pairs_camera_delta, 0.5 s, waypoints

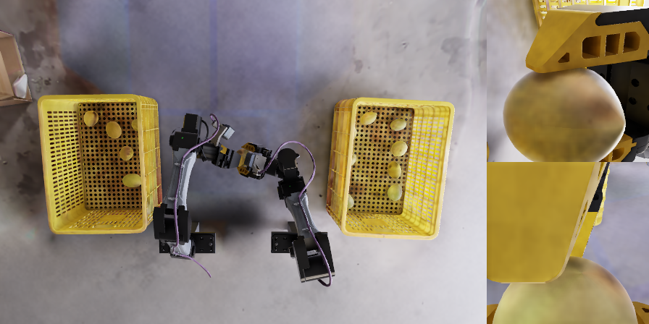R -4 -16 1222, -90 -29 32, 27 -96 -11, 58. L -26 -16 1201, 86 18 48, 43 24 -87, 83. Camera 1500, 0 14 -99

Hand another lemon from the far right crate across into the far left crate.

R: position x=+0 y=+0 z=+0 rotation rx=+0.1 ry=+0.1 rz=+0.1 grip=-6 | L: position x=+25 y=-2 z=+19 rotation rx=-0.5 ry=+0.7 rz=-0.6 grip=+1
